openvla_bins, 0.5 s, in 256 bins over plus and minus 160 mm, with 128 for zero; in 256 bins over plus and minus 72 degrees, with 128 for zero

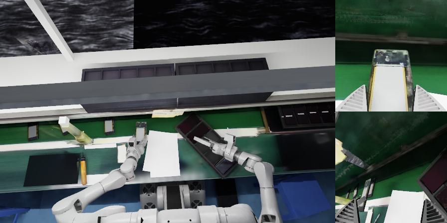R 201 167 1329, -73 -30 62, 62 12 78, 99. L -184 168 1446, 8 -45 89, 99 -4 -11, 73. Camera 1540, -1 -40 -91

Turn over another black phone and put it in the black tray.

97 142 147 109 111 150 213 189 138 114 102 178 98 128
